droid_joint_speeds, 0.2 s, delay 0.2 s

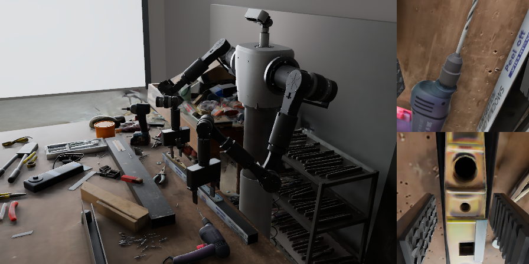R joints -43 80 30 -91 47 106 -33, 406 -129 80, -1 -1 -100, 99 11 -1, 38. L joints -108 -86 112 -116 -14 131 42, 455 399 123, -1 0 -100, -95 -33 1, 80. Camera 944 1678 893, -32 -88 -34, -94 34 0

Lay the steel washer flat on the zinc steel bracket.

[-0.03, -0.02, 0.10, 0.02, -0.03, 0.03, 0.16, 0.54, 0.00, 0.00, 0.00, 0.00, 0.00, 0.00, 0.00, 0.01]
